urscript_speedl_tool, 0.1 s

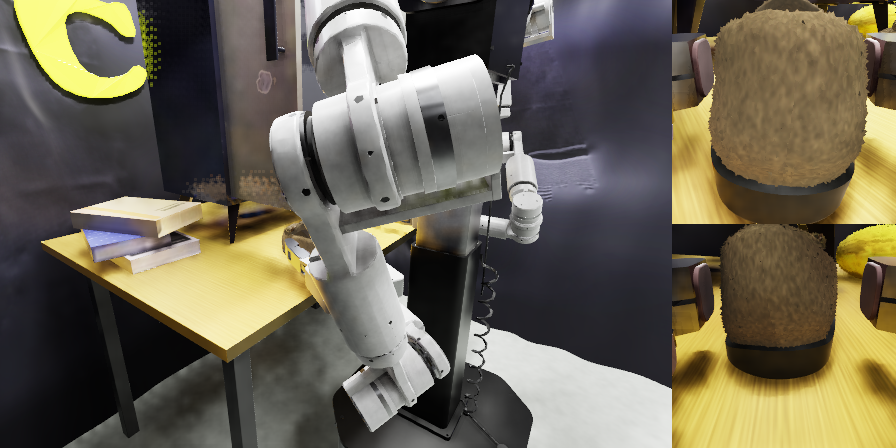R 141 308 1146, -80 -1 59, 59 -3 80, 101. L -56 307 803, -41 -1 91, 91 1 41, 102. Camera 362, 0 31 95, 100 0 0

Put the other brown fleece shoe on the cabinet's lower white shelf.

speedl(in_tool([-0.011, 0.005, -0.004, 0.01, 0.04, 0.10]), a=5) # right
rq_move(0) # right
speedl(in_tool([-0.002, -0.005, 0.018, 0.00, 0.00, 0.00]), a=5) # left
rq_move(0) # left
